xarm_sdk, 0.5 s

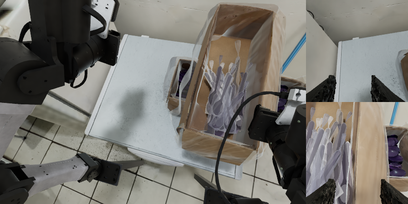R 273 -245 331, 74 -7 -66, -8 -100 2, 50. L 368 179 436, 81 7 -58, -9 -96 -25, 40. Camera 112 -32 745, 30 19 -94, 22 -97 -12
right.set_servo_cartesian([272.7, -244.9, 330.6, 177.8, -48.4, -2.8])
right.set_gripper_position(452)
left.set_servo_cartesian([368.1, 178.9, 436.2, -156.9, -50.8, -23.7])
left.set_gripper_position(361)

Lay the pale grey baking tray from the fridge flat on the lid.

right.set_servo_cartesian([270.5, -244.3, 339.9, 177.3, -47.2, -2.9])
left.set_servo_cartesian([357.3, 247.9, 477.3, -146.9, -51.3, -32.3])
left.set_gripper_position(365)
